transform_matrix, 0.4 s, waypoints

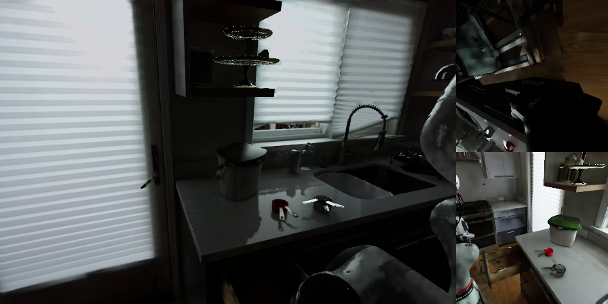R 121 268 -8, -4 -41 -91, 31 86 -41, 0. Camera 54 616 537, 76 -59 -29, -61 -80 2
matrix: -0.950 0.311 -0.040 0.121 0.299 0.860 -0.414 0.268 -0.094 -0.405 -0.909 -0.008; gripper: 0.000

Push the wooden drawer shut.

matrix: -0.953 0.300 -0.051 0.145 0.293 0.857 -0.424 0.262 -0.084 -0.419 -0.904 -0.080
